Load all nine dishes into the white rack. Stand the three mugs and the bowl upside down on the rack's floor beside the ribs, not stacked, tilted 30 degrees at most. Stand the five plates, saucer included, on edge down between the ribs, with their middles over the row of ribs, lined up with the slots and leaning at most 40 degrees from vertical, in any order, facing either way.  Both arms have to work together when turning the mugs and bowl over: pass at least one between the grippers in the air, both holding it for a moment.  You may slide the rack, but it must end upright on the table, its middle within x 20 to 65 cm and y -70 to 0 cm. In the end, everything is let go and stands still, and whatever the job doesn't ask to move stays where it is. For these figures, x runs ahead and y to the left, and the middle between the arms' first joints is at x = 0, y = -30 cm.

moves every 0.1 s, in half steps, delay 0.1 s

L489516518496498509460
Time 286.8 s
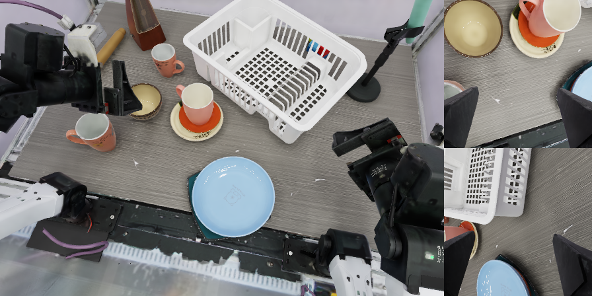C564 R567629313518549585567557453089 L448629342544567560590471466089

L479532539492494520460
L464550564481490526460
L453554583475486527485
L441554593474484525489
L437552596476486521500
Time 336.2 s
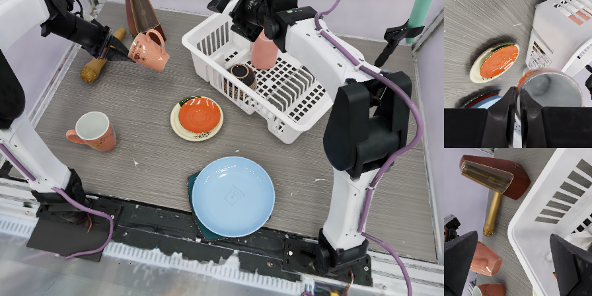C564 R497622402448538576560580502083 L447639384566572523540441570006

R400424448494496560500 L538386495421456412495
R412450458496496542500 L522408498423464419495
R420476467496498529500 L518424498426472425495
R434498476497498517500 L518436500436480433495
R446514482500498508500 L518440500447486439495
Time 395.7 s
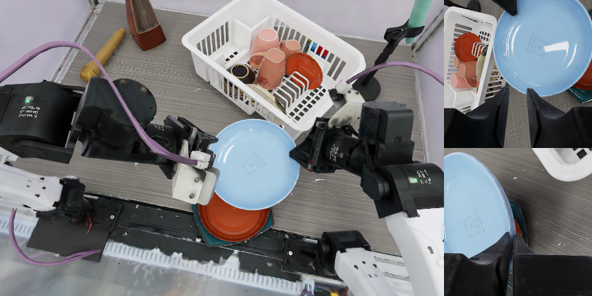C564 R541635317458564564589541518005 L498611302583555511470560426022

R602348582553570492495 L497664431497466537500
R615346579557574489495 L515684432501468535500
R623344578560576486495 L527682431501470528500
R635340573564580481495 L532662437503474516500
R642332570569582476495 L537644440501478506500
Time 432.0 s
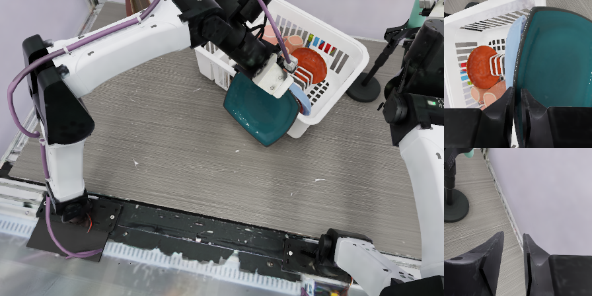C564 R606608346569527568571456445024 L532624354572568491440556443009

L538420537522498465492
L537424533522500467492
L534428526520500469492
L532436520519502474492
L529446513516502478492
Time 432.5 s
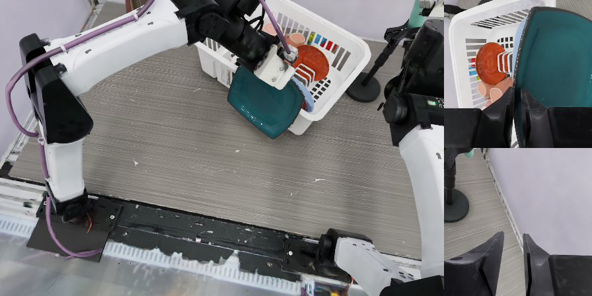C564 R606608346569527568571456445024 L533620358578563496446563444009

L526460509513504483492
L524470506510504488492
L522472506510502488492
L522472506510502488492
L522474506510502488492
L520474506510502488492
L520474506510502488492
L518474509508502488492
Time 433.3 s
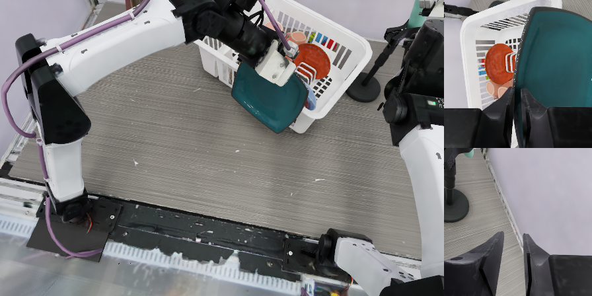C564 R606608346569527568571456445024 L534618359579561497448565445009

L516476509508500490492
L514480507506500491492
L511486506505500493492
L509492506503500493492
L509492506503500493492
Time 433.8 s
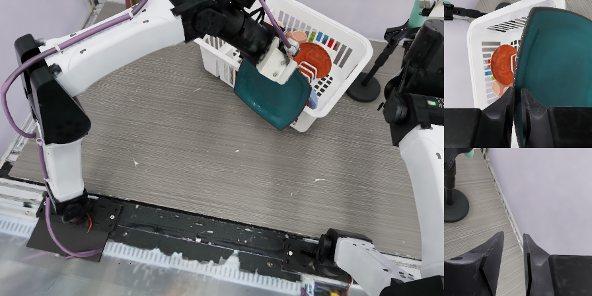C564 R606608346569527568571456445024 L535616359581559498449568447009

L509492506503500493492
L509492506503500493492
L509492506503500493492
L509492506503500493492
L511492504503500493492
L511492504503500493492
L511492504503500493492
L509492506503500493492
L497500494498496498492
L484506483493494504492
L476512472487492509492
L468516463482492512492
L460526453477492517492
L455538446469494520493
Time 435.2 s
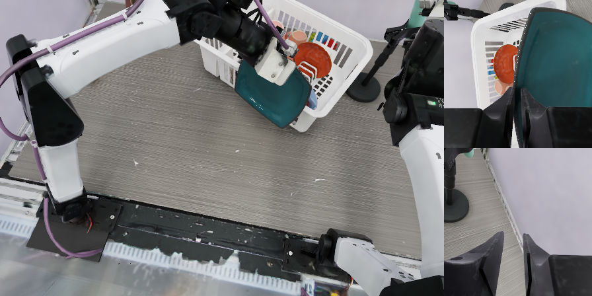C564 R606608346569527568571456445024 L534614357582558499451569447008

L452550444464496523494
L452562444456498525494
L448574441450500528495
L445580439447500531495
L446584441447500531495
